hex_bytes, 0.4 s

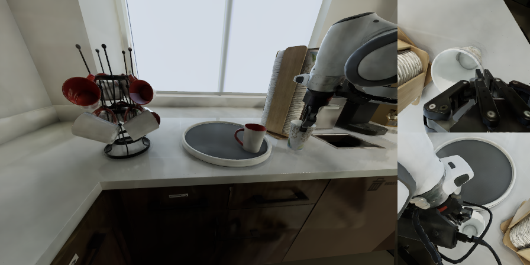R 436 194 494, 16 96 24, -50 29 -82, 6. Camera 336, 1 42 91, 100 -3 0

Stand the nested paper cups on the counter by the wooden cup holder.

7F983E8D679A7FF80CEBA
